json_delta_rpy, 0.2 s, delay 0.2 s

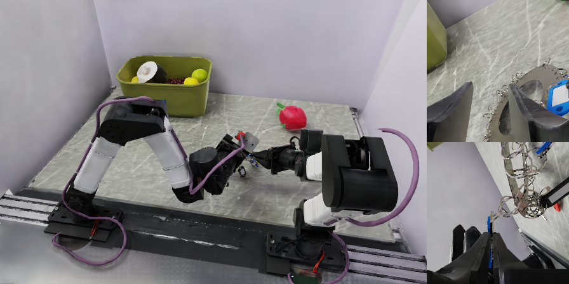R 242 -153 110, 62 68 -40, -46 -10 -88, 3. L 241 -80 141, 97 -23 11, -15 -88 -46, 32. Camera -452 -143 705, 77 14 -62, 17 -98 0

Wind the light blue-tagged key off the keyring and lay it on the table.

{"right": {"position": {"x": 1.5, "y": 3.2, "z": 5.5}, "rotation": {"roll": 1.5, "pitch": 3.0, "yaw": 2.7}, "grip": 0.00}, "left": {"position": {"x": 0.2, "y": 0.1, "z": -0.3}, "rotation": {"roll": -0.1, "pitch": 0.0, "yaw": 0.0}}}
